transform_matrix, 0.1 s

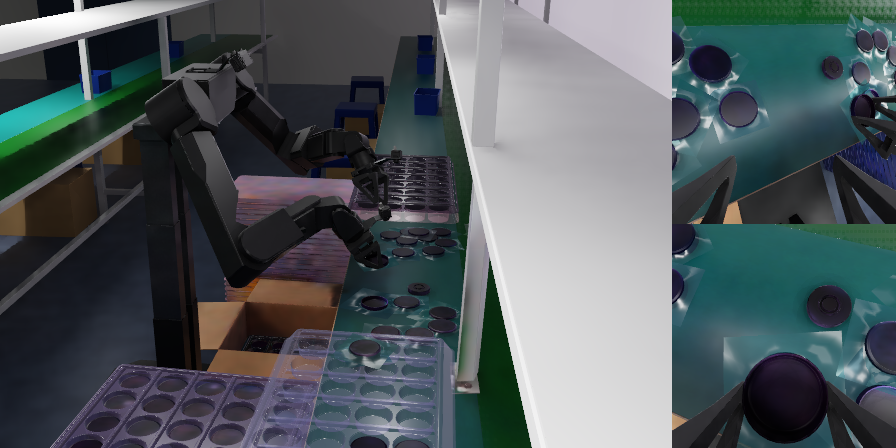R 436 -95 72, 54 23 -81, 33 -94 -5, 60. L 434 111 160, 41 -45 -79, -28 -89 36, 75. Camera 518 -1829 799, -10 93 -34, 99 10 0
right matrix: 0.773 0.327 0.544 0.436 0.234 -0.944 0.234 -0.095 0.590 -0.054 -0.806 0.072; gripper: 0.060
left matrix: 0.869 -0.275 0.411 0.434 -0.071 -0.892 -0.447 0.111 0.489 0.359 -0.795 0.160; gripper: 0.075

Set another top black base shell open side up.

right matrix: 0.838 0.264 0.477 0.438 0.227 -0.965 0.133 -0.098 0.496 -0.003 -0.869 0.033; gripper: 0.048
left matrix: 0.840 -0.274 0.469 0.432 -0.193 -0.958 -0.213 0.131 0.508 0.089 -0.857 0.159; gripper: 0.076
